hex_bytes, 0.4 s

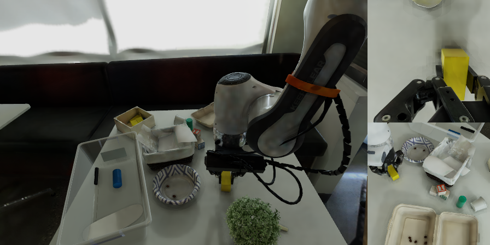R 100 521 413, 0 100 0, -99 0 13, 30. Camera 544, -4 57 82, 100 7 0

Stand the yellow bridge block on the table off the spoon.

77B6A36507F97F68BCFEC
